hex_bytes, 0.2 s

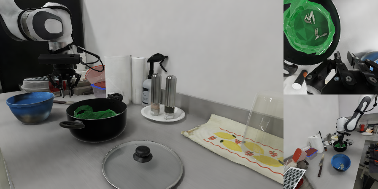R -313 220 710, 0 100 1, -98 0 -20, 26. Camera 368, 1 29 96, 100 -2 0

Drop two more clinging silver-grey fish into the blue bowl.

8A66BE81E80280780EB39
